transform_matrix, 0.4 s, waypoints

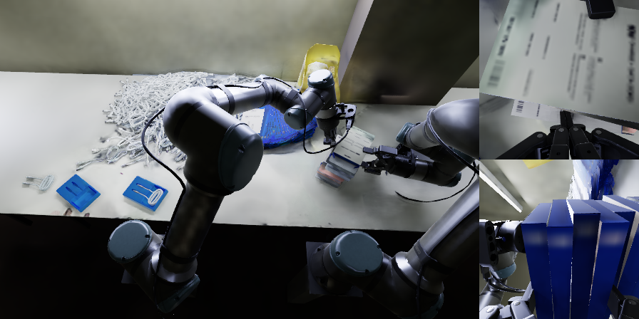R 371 -412 118, 24 97 1, 0 1 -100, 79. L 433 -331 100, -12 -38 -92, -95 30 1, 0. Camera -189 -13 939, 54 4 -84, 5 -100 -1
right matrix: 0.970 0.001 0.243 0.371 -0.243 0.006 0.970 -0.412 -0.001 -1.000 0.006 0.118; gripper: 0.079
left matrix: -0.271 -0.955 -0.123 0.433 -0.876 0.297 -0.380 -0.331 0.399 0.005 -0.917 0.100; gripper: 0.000

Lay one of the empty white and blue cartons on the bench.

right matrix: 0.969 -0.001 0.247 0.371 -0.247 0.004 0.969 -0.415 -0.002 -1.000 0.003 0.127; gripper: 0.038
left matrix: -0.106 -0.994 -0.020 0.414 -0.853 0.102 -0.511 -0.280 0.510 -0.037 -0.859 0.104; gripper: 0.031
